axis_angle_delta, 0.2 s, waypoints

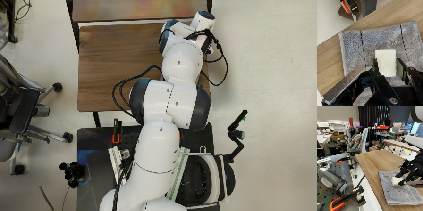R 547 -140 56, -41 24 -88, 51 86 -1, 37. Camera 99 -47 1297, 25 0 -97, -1 -100 -1

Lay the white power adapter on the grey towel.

position: 1.0 -0.4 -1.1; rotation: -0.28 -0.91 0.29 1.3; gripper: 8.5
